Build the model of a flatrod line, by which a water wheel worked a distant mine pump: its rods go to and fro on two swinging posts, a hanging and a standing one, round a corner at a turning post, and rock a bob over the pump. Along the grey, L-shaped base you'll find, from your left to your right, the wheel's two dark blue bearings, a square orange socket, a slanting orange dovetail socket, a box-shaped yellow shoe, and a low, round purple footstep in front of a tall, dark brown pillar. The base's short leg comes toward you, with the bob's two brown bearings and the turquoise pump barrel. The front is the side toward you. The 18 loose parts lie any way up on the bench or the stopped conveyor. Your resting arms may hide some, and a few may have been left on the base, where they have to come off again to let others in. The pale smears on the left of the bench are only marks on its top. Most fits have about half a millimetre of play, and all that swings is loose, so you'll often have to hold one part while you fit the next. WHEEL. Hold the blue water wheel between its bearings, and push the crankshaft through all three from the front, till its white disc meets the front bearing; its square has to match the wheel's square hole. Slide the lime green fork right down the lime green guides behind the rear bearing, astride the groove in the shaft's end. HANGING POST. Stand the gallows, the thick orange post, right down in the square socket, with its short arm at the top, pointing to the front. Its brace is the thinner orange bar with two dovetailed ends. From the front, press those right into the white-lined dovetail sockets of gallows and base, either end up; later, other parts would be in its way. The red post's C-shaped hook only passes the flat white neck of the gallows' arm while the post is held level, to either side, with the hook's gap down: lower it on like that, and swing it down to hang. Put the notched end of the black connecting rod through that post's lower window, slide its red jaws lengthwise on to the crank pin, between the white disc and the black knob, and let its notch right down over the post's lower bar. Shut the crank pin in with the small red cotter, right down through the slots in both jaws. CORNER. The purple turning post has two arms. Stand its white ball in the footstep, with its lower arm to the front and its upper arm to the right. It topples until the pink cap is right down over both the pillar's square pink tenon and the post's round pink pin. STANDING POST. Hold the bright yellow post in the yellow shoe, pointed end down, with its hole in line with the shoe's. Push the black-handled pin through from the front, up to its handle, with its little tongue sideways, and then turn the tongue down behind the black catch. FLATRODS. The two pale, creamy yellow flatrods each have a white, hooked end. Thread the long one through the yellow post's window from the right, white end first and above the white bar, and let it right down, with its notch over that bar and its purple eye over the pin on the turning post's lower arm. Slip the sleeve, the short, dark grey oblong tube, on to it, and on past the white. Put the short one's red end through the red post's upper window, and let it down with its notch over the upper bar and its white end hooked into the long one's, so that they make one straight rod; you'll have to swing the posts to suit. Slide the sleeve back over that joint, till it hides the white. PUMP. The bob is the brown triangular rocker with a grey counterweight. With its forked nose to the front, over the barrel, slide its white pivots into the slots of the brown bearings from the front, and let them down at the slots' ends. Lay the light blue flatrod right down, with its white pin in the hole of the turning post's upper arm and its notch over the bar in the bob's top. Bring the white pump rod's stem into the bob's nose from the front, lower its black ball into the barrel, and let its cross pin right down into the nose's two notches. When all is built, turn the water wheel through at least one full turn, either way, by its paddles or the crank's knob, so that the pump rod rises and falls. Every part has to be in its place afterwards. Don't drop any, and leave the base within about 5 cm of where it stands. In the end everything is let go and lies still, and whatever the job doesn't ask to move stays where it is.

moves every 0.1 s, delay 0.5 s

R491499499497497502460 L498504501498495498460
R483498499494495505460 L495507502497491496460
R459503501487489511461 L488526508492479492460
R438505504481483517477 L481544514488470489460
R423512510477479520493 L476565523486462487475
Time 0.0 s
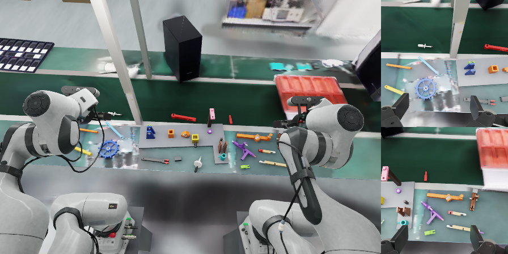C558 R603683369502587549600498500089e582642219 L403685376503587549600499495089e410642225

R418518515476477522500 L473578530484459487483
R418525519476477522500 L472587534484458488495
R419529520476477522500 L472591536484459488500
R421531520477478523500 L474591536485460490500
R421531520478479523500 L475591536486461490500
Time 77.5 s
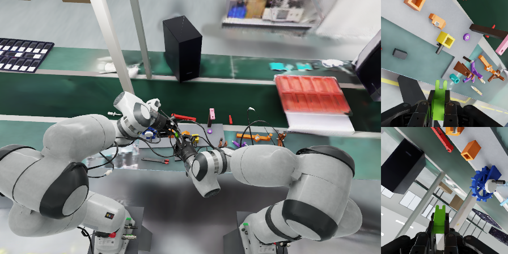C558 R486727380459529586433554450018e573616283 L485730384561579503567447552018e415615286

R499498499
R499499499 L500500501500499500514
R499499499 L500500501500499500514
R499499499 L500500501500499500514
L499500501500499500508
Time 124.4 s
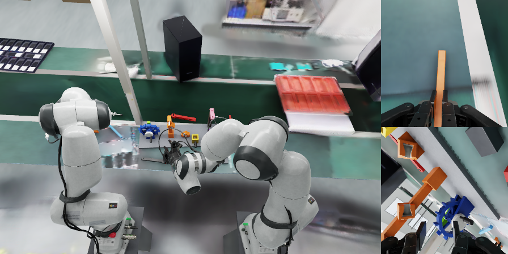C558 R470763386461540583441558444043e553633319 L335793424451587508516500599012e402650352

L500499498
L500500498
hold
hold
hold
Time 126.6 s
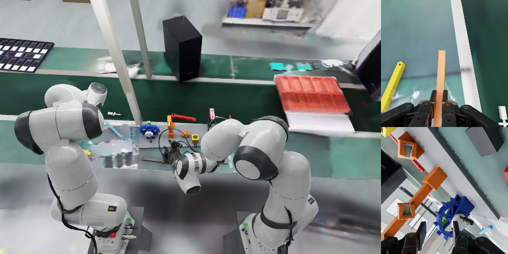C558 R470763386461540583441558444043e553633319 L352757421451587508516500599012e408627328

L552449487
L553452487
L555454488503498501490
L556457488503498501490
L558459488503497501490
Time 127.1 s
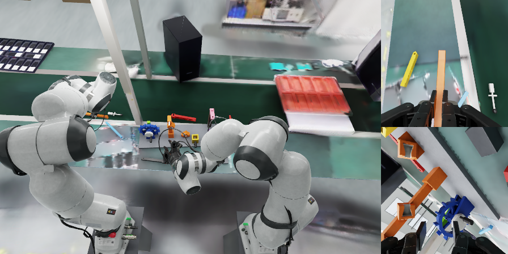C558 R470763386461540583441558444043e553633319 L371737416451587507517502599012e410618309

L559462488503497501490
L559463489503497501490
L560466491500504501490
L560468493497510502490
L561473493493518502490
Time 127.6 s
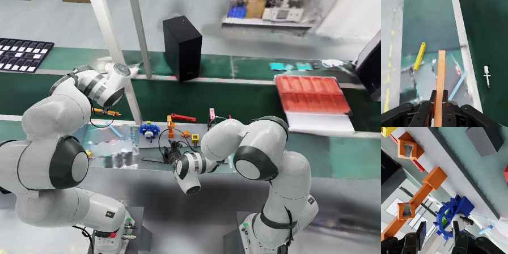C558 R470763386461540583441558444043e553633319 L392720409451587507519503598012e410615295

L562476494489524502490
L559481495487528502490
L556484496487530502490
L552489498486530502490
L550493499486530502490
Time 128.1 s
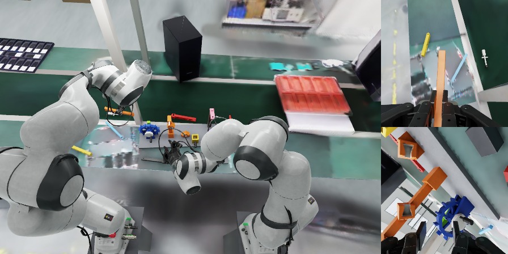C558 R470763386461540583441558444043e553633319 L415709401451587508526506596012e411615287

L547497500485530502490
L546500502485530502490
L545504504485530502490
L545507506485531502490
L544510507485531502490
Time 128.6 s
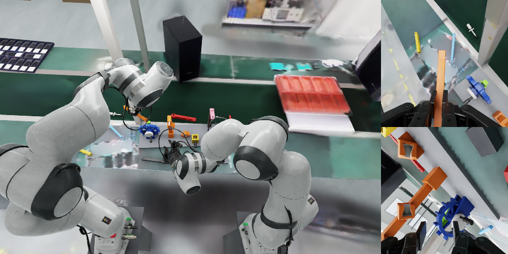C558 R470763386461540583441558444043e553633319 L437704395454588510561524576012e412615286

L543512508485530502490
L542515509485530502490
L542516511485530501490
L541519512486531501490
L541521513486531500490
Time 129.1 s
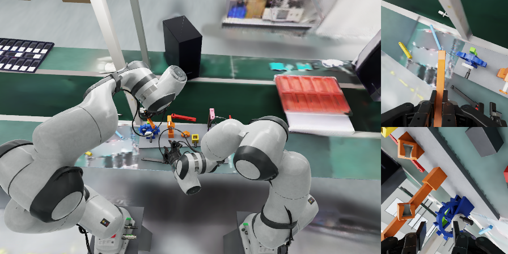C558 R470763386461540583441558444043e553633319 L451705390457590511586537536012e414615287

L540524513486531500490
L539526513486531500490
L537529514486531500490
L537531515486531499490
L535535516486531499490
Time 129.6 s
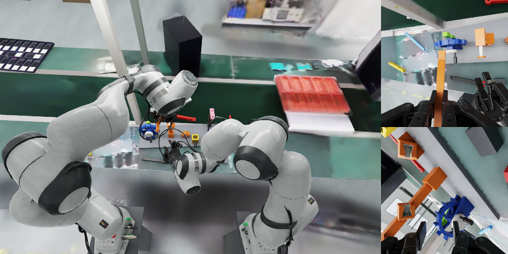C558 R470763386461540583441558444043e553633319 L463710387460591509591541489012e418615292

L534537517486531499490
L533541518487531499490
L532544518487531499490
L530550519486531499490
L528554520486531499490
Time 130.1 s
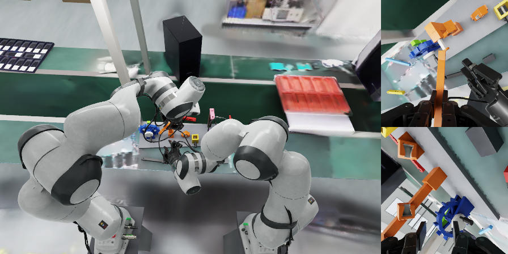C558 R470763386461540583441558444043e553633319 L472720387463593506575533443012e423616298

L525561524486531498490
L522567526486530498490
L518567529488525498490
L515564530490520498490
L514553535495512499490
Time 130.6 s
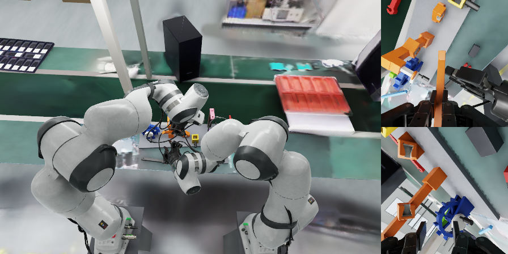C558 R470763386461540583441558444043e553633319 L479734388466594503543518411012e429619306

L513543539498506499490
L513536542
L512532543
L510529540503500500490
L508526537504500501490
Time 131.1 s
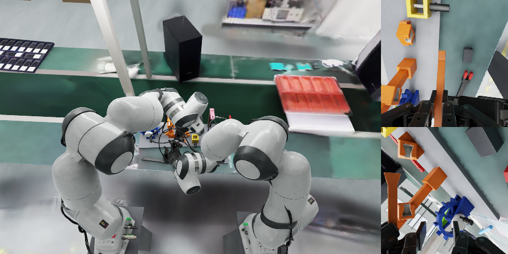C558 R470763386461540583441558444043e553633319 L482754391468595498510501401012e436625317

L507520531504501501490
L506515525504501501490
L505511521504501501490
L504509520504500501490
L504509519504500501490
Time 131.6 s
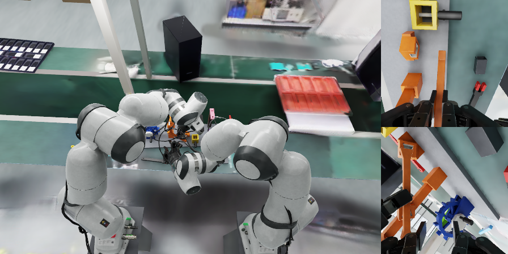C558 R470763386461540583441558444043e553633319 L484766399469595495505497400012e441632327

L504509518503500501490
L503509515
L503508511
L502506506
L501502502
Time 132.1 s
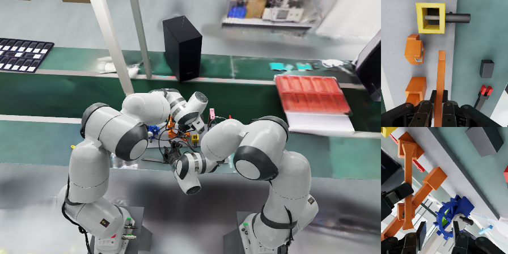C558 R470763386461540583441558444043e553633319 L485768402469595495505497400012e443635330

hold
L500497498
L499496498
L499497498
L499497497
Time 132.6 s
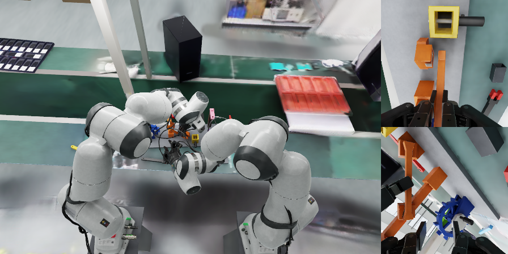C558 R470763386461539583441558444043e553633319 L485771407468595498504499400012e444638333

L499497497
L499497497
L499497497
L499497497
L499498497
L498498497
L498499496
L498500497
L499500498
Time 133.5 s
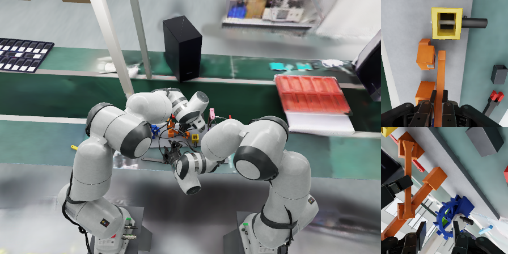C558 R470763386461539583441558444043e553633319 L486771407468595498505500400012e444638333

hold
hold
hold
L499501502
L499502504
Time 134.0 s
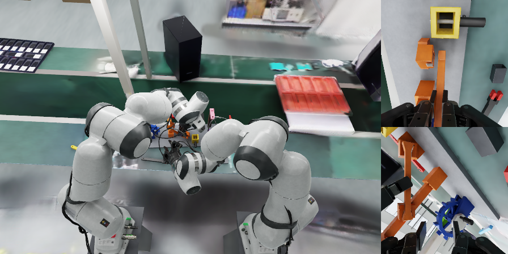C558 R470763386461539583441558444043e553633319 L485771407468595498505500400012e444638333

L498502506500500501490
L498503508
L498503508
L498503508
L499503507
L499503507
L500503507
L501504506
L502504504
L502505503
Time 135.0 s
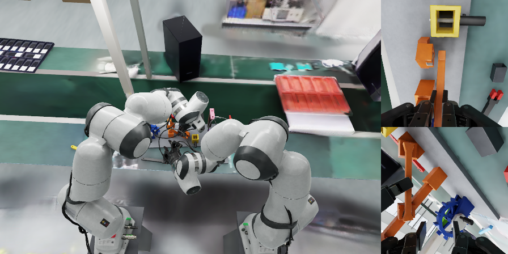C558 R470763386461539583441558444043e553633319 L485771407468595498505500400012e444638333

L502503501
L501502501
hold
hold
L500498499
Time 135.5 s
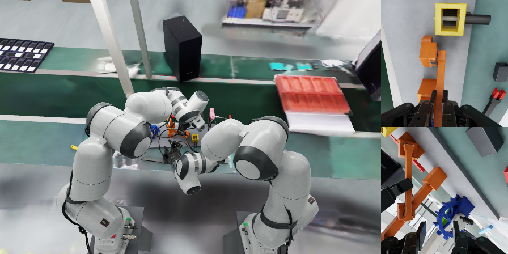C558 R470763386461539583441558444043e553633319 L485771408467594498505500400012e444638333

L500498499
L499498499
L499498498
L499498498
L500498499
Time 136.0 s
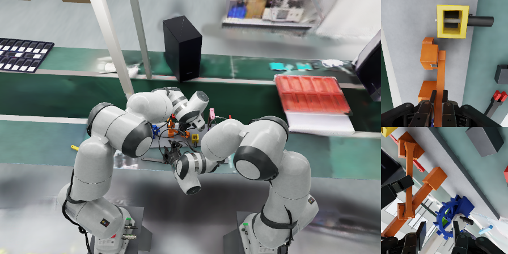C558 R470763386461539583441558444043e553633319 L485772409467594498505500400012e445639334

L500498499
hold
L499498500
L499498501
L499498502
L499498502
L499499503
L499499505
L499499507
L499500509
L499500511
L499501511
L500501511
L500501510
L500501511
L500501511
L500501511
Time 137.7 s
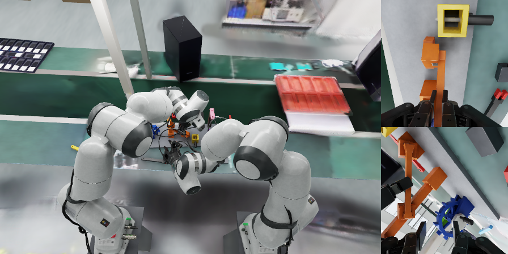C558 R470763386461539583441558444043e553633319 L485771409467594498505499400012e445639334

L500501510
L500501510
L500501510
L500501510
L500501510
L500501510
L500501510
L500501509
L500501508
L500501508
L500502507
L500502506
L500502505
L501502504
L501503503
L500503502
L500503501
L499502501
L498502502
L498501502
L498500502
L498499502
L499498502
L499498502
L500498503
L501499503
L502499503
L502500503
L502501503
L502502503
L501502503
L500502504
L499502504
L498502504
L498501504
L498500504
L498500505
L499500505
L500500506
L500500506
L500500506
L500500506
L500500506
L500500506
L500500506
L500500506
L500500506
L500500506
L500500506
L500500506
L500500506
L500500506
L500500503
L500500500
L500500496
L500500493
L500500493
L500500493
L500500493
L500500493
L500501495
L500501496
L500501496
L500501496
L500501496
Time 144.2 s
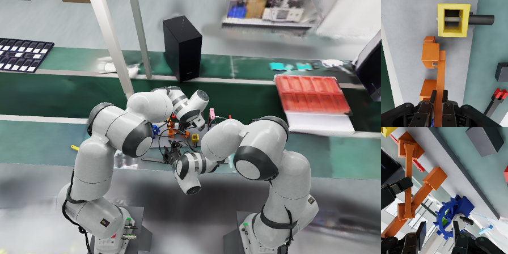C558 R470763386461539583441558444043e553633319 L485771409466594497505499400012e445639334

L500501496
L500501496
L500501496
L500500496
L500500496
L500500496
L500500496
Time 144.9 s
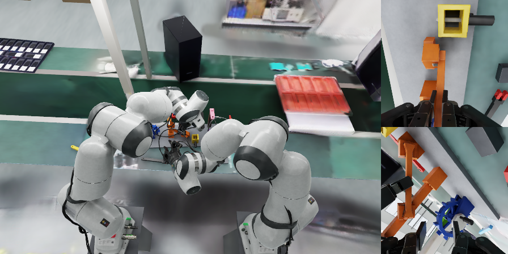C558 R470763386461539583441558444043e553633319 L485772410467594498504499400012e445639334

L500500497
L501500498
L501499499
L501499499
hold
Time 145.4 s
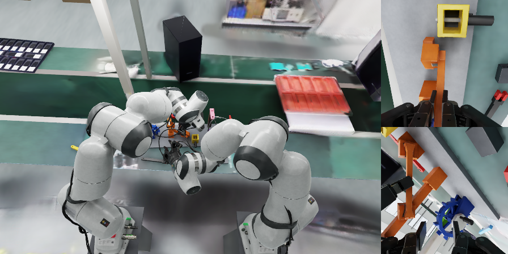C558 R470763386461539583441558444043e553633319 L485772409468595498505500400012e444639334

hold
hold
hold
L500500499
L501501499499500501490
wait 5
L501501502
L502500502
L502500503
L502501503
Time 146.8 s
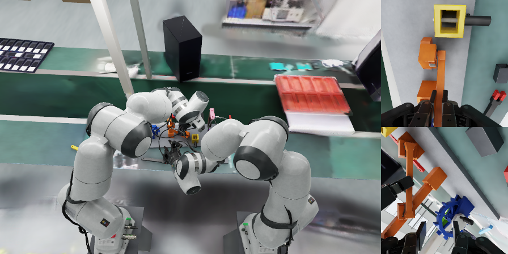C558 R470763386461539583441558444043e553633319 L485772408467594498505499400012e444639334

L502501502
L501502502
L501503501
L501503501
L501503501
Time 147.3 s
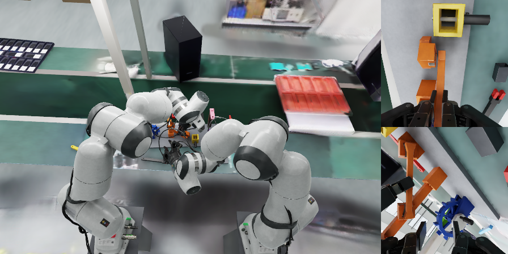C558 R470763386461539583441558444043e553633319 L485771408467594497505499400012e445639334

L501502501
hold
hold
hold
hold
hold
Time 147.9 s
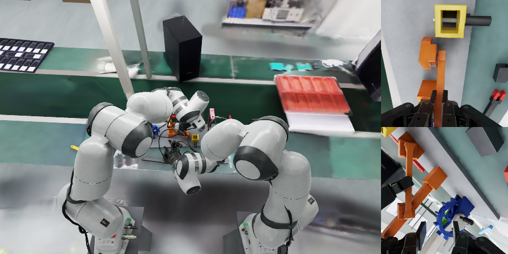C558 R470763386461539583441558444043e553633319 L485772408467594497505499400012e445639334

L499499499
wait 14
L499499499
L498500499
hold
hold
hold
hold
hold
hold
hold
hold
hold
hold
hold
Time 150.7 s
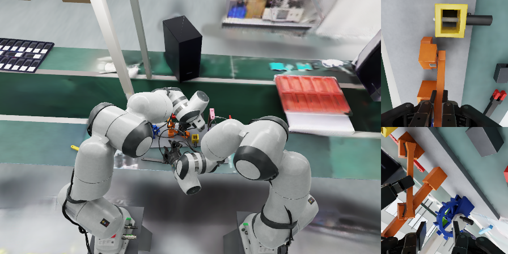C558 R470763386461539583441558444043e553633319 L485772408467594497505499400012e445639334

L501500502
L501500503
L501500504
L501500505
L502500506
L502500507
L503500508
L503500509
L504500509
L504501508
L504501507
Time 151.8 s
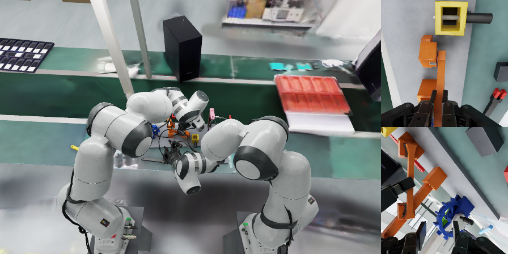C558 R470763386461539583441558444043e553633319 L484772408466594497505499400012e445639334

L504501507
L504501507
L504501507
L503502507
L503502507
L503502507
L503502507
L503502507
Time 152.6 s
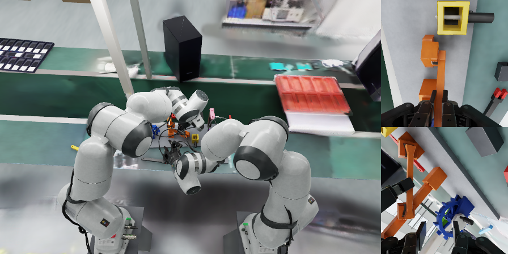C558 R470763386461539583441558444043e553633319 L484771409467594497505499400012e445639334

L503502507
L502502507
L502502507
L502502507
L502501503
L501501500
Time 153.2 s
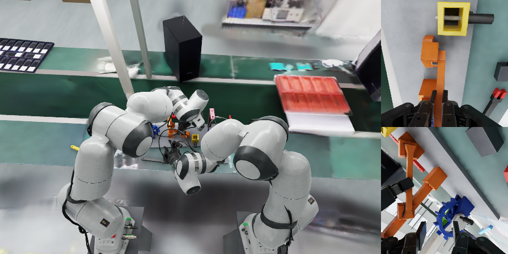C558 R470763386461539583441558444043e553633319 L484771409466594496506498400012e445640335

L501500497
L500499493
L500499493
L500499493
L499499493
L499499493
L499501494
L500502495
L499501496
L498500496
L497500496
L497500497
L497500497
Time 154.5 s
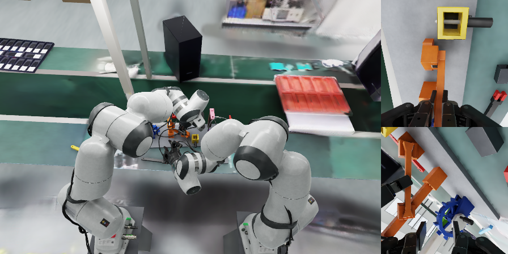C558 R470763386461539583441558444043e553633319 L486772409467595497505498400012e445640335

L497500497
L497500497
L497500497
L498499498
L498499499
L499498500
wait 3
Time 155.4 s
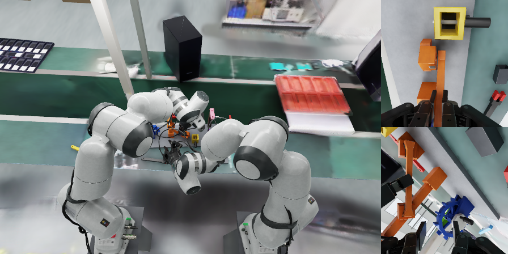C558 R470763386461539583441558444043e553633319 L485772408467594497505498400012e445640334

hold
hold
hold
hold
hold
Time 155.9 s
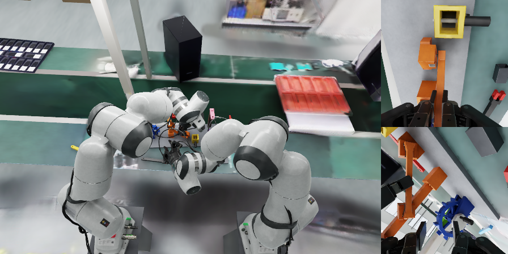C558 R470763386461539583441558444043e553633319 L485772408467594497505499400012e445639334

hold
hold
hold
L500501501
L500502501
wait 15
L500499502
L500499503
L501499504
L501499505
L501499505
L501500506
L501500506
L501500506
L501500505
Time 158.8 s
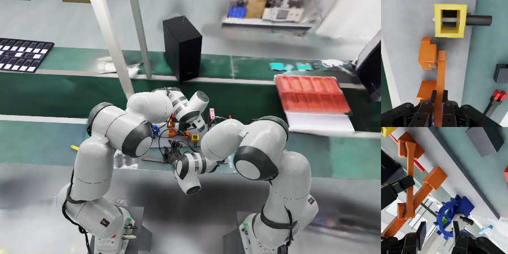C558 R470763386461539583441558444043e553633319 L485772408467594497505499400012e445639334

L501500505
L501500505
L500500504
L500501504
L500501503
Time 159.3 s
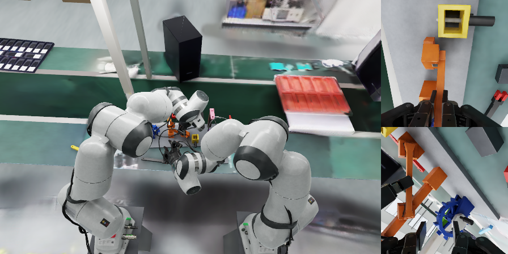C558 R470763386461539583441558444043e553633319 L485772409467594498505499400012e445640335

L500501503
L500501502
hold
L500501496
L500501496
L500501496
L500501496
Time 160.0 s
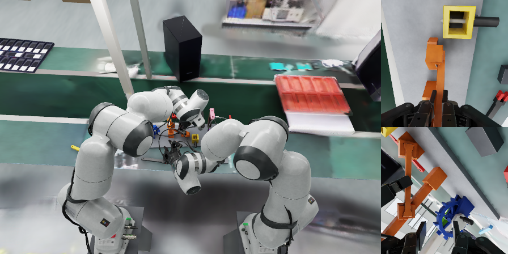C558 R470763386461539583441558444043e553633319 L485772411467594498506500400012e445640335

L500500497
L499500498
L499500499
L499499500
L499499501500500500490
L498499502
L498499502
L498499502
L498499502
L498499502
L498499502
L498499502
L498499502
L498499502
L498499502
L499499502
L499499502
L499499502
L499499502
L499499502501499500522
L499499502501499500522
L499499502501499500522
L501499500501500500513
L505500496
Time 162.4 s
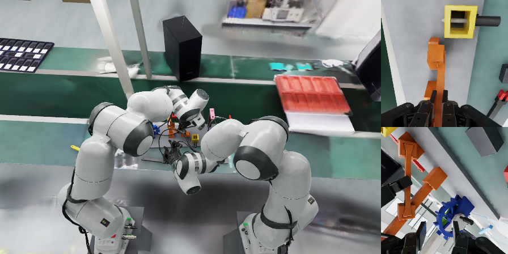C558 R470763386461539583441558444043e553633319 L485772412467594498505499400012e445641336

L507500494
L507500495
L505500496
L503500497
hold
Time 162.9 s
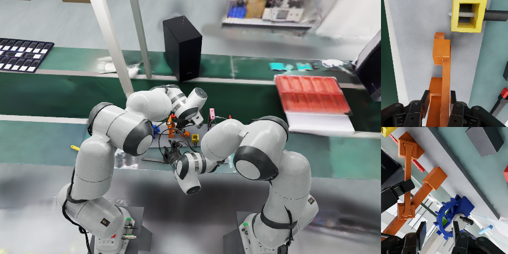C558 R470763386461539583441558444043e553633319 L483772413467594498506500400034e445641336

hold
hold
hold
hold
hold
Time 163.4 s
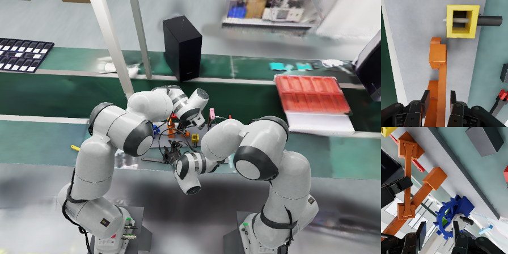C558 R470763386461539583441558444043e553633319 L485772412467594498505500400034e445641336

hold
hold
hold
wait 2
R505488490 L500495500
R510477479 L501492500
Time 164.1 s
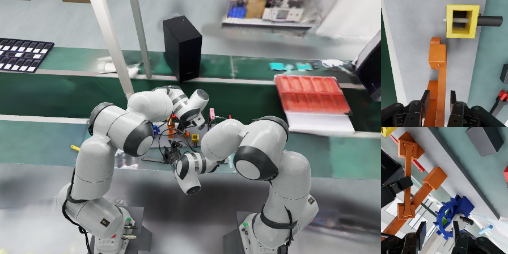C558 R470763386461539583441558444043e553633318 L485772412467594498505500400034e445641335

R520465468500503501500 L503486500
R529456459500505501500 L506480500
R541456461501510501500 L510468502499500499500
R550459466502515501500 L514458504498501499500
R556464474503519500500 L514457522495504494500
R557467479504521500500 L514460540493507489500
R557469484504523500500 L507484561492510484500
R557470486504524500500 L499508576492512481500
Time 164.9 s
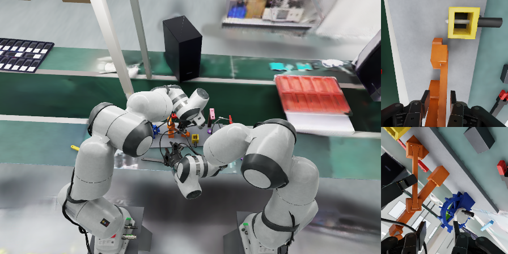C558 R474756379464540584438557446043e556628310 L485770413467595500505501400034e445640335

R556470489503525499500 L496539579493512481500
R555470491502525499500 L499562579495512481500
R554471493502525499500 L505575567496510483500
R553471494501525499500 L510578556498509485500
R551473495501526499500 L514562539498507488500
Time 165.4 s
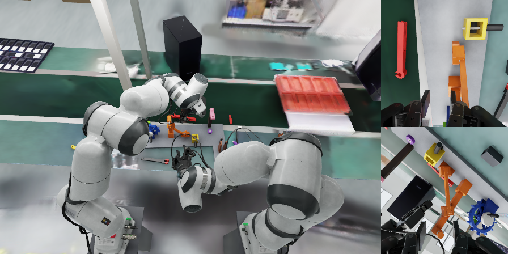C558 R493745370488540591423554466043e565619293 L488756425476597501498501400034e441640336

R550474496500526499500 L516545526499505491500
R547475498499526499500 L516522515498504493500
R544475500498526499500 L514507509498503495500
R542476502497526500500 L512498506498502495500
R542477505496526501500 L509497504498501496500
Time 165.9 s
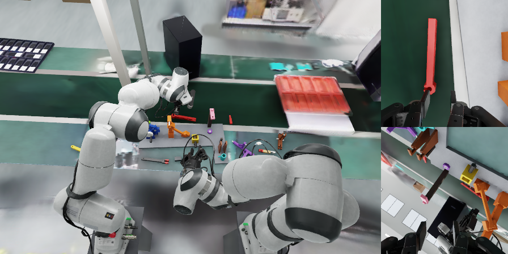C558 R512736367520541589415552495043e571616283 L481776450493600501485500401034e437656352

R541479506494527501500 L508499502497501496500
R541479507494527502500 L507501500497501497500
R540480507493527502500 L505502500497501497500
R539480507493527503500 L503503500
R538481506492527503500 L502503500
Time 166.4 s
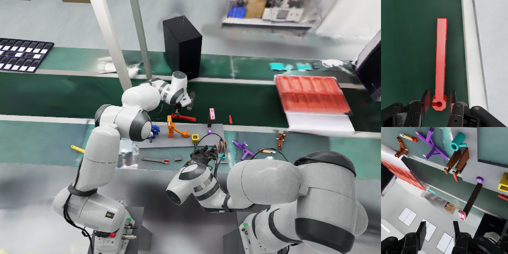C558 R530728366549543576417550525043e575616278 L483784455497600503483502402034e437665357

R537481506492526504500 L500503500
R536482507491526505500
R536483507491526506500
R535483507491526506500
R534483507490526507500 L500498499
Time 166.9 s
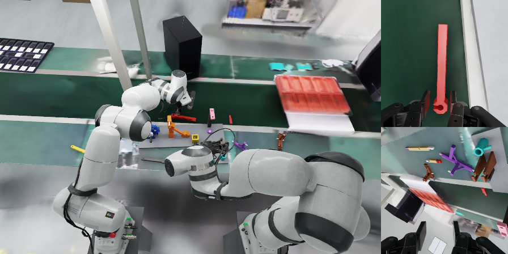C558 R545722367569551551428548550043e577615278 L485784455500600501482501402034e437666357

R532485507490525508500
R531486508490525509500
R529487509490525510500
R528488510489525510500
R526490511489524511500
